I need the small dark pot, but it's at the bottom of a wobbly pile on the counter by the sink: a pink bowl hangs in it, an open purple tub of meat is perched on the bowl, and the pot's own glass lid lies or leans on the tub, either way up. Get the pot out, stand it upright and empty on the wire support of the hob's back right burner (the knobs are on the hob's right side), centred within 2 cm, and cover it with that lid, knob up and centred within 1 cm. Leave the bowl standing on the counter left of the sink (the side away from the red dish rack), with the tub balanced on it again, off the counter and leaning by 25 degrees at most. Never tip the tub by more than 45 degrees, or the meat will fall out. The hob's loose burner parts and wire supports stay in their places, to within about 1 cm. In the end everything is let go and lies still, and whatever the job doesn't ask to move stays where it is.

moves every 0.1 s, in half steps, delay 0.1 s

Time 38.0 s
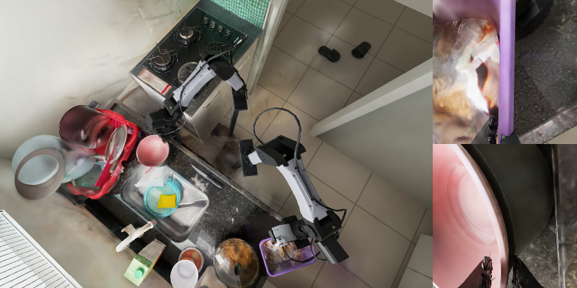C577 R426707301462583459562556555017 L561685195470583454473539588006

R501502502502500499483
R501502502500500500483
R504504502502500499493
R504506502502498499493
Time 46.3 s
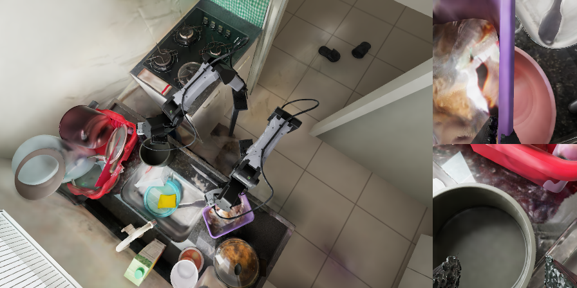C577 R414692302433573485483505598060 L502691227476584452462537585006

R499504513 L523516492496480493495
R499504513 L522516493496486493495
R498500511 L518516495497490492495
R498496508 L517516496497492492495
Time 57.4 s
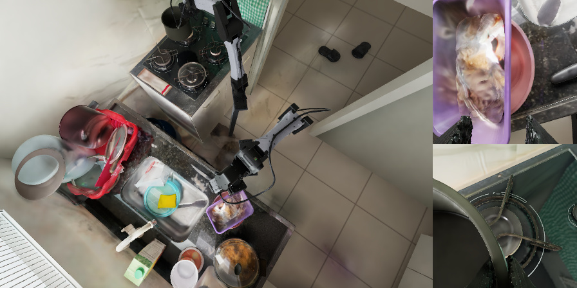C577 R450689495467572561590504544011 L508685239483583447455541579039

R500504500
R500504500
R500504500
R500504500
R500504500
R500504500
R500504500
R505508516499502498490
R511514533499506498490
R520524565499510498490
R527548587497514495490
R529578595492514491490
R531594589488514489490
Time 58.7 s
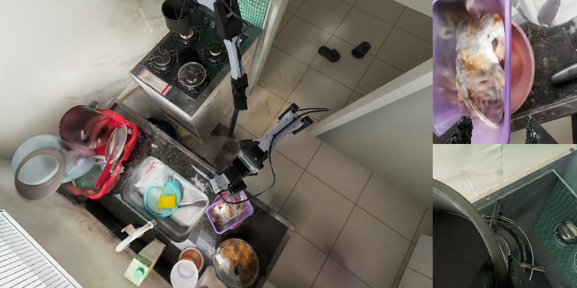C577 R453685506469568566592505538011 L508685239483583447455541579039

R521598563489508490490
R513594539492504491490
R502584518493502493490
R497578507494500494490
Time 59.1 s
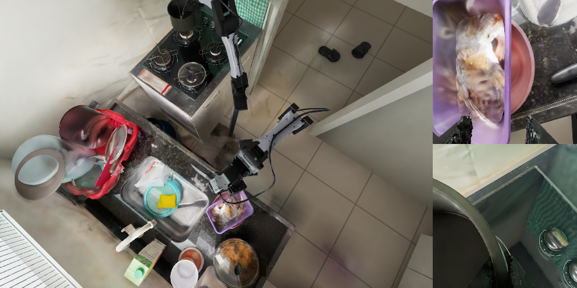C577 R457695517474571566594505533011 L508685239483583447455541579039

R499578498493498493490
R503582493490498492490
R506590487485498488490
R506588484485498488490
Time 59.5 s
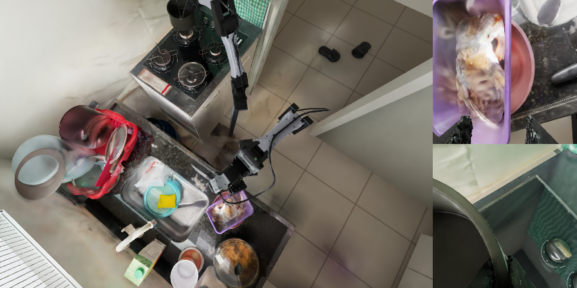C577 R456695519472568568594505533011 L508685239483583447455541579039

R506582487486498490490
R506582487486498490490
R506580487486498490490
R506578487486498490490
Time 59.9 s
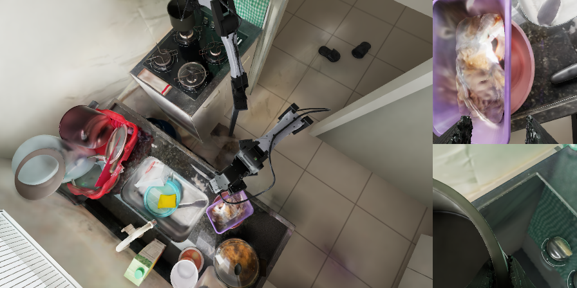C577 R456696519473568568594505533011 L508685239483583447455541579039

R504570488486498490490
R502548492490500492490
R501520494
hold
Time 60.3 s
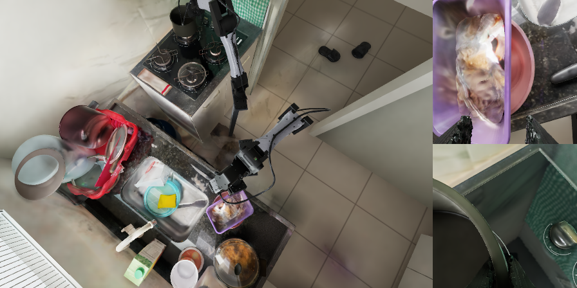C577 R457706517475573563594503533011 L508685239483583447455541579039

R502492499
R500492500
R503492501
R503492501
R501492502
R500492500
R500492500
R500492500
R500492500
R500492500503500501540
R500492500503500501540
R500494500502500499526
